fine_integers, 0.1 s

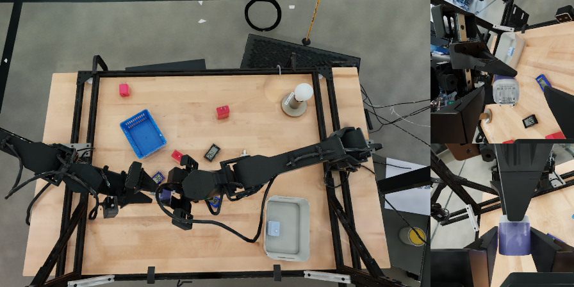R -128 110 274, -12 85 -51, 94 -7 -34, 29. L -124 136 280, -24 -85 -47, -28 52 -80, 65. Camera -185 -17 996, 26 -1 -97, -2 -100 1
-12791,10961,27359,-17238,-13132,-5982,2925,-12436,13635,28033,1849,-24184,13667,6456

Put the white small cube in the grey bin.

-12435,8811,28869,-17231,-13118,-5991,0,-11795,15836,29557,1873,-24181,13668,6612
